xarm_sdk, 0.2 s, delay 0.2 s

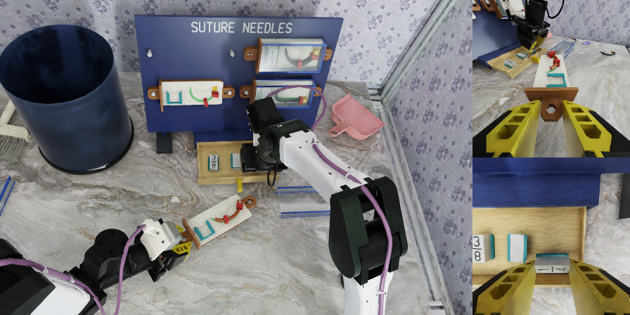R 458 -158 40, 31 2 -95, 8 -100 0, 41. L 260 23 57, 48 -81 -33, -86 -51 1, 28. Camera -1 2 841, 51 -11 -85, -4 -99 11
right.set_servo_cartesian([458.3, -157.6, 40.2, 179.9, -18.0, 4.4])
right.set_gripper_position(377)
left.set_servo_cartesian([260.1, 23.1, 56.7, 178.3, -70.5, -57.4])
left.set_gripper_position(256)

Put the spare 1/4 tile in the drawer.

right.set_servo_cartesian([462.1, -156.2, 33.4, 179.9, -18.2, 4.7])
right.set_gripper_position(254)
left.set_servo_cartesian([260.0, 23.1, 56.6, 178.6, -70.5, -57.8])
left.set_gripper_position(129)
